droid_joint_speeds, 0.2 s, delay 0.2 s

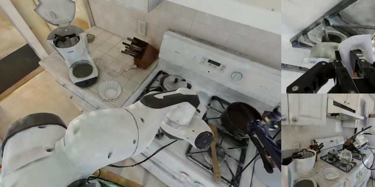R joints -33 6 -6 -125 69 134 -118, 551 -297 95, 69 28 -67, -45 89 -9, 22. Camera 133 -242 779, 52 19 -83, 35 -94 0

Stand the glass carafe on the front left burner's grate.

[0.00, 0.01, 0.00, -0.01, 0.01, 0.00, -0.02, 0.58]
